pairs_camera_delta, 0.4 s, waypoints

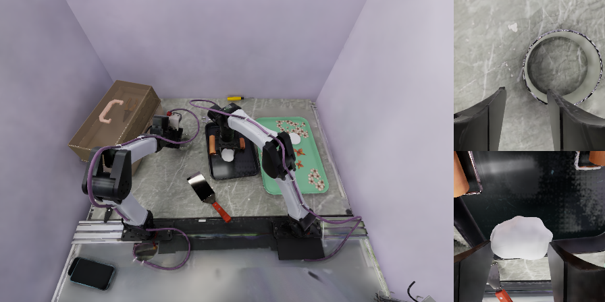R 2 12 904, 0 47 88, 100 -2 2, 59. L -260 -47 961, 13 -19 97, 98 20 -10, 43. Camera 862, 2 -50 -86

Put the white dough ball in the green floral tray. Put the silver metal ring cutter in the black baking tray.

R: position x=-1 y=-1 z=+0 rotation rx=+0.2 ry=-0.1 rz=+0.1 grip=-23 | L: position x=+3 y=-21 z=+15 rotation rx=+0.3 ry=+0.0 rz=+0.1 grip=+1
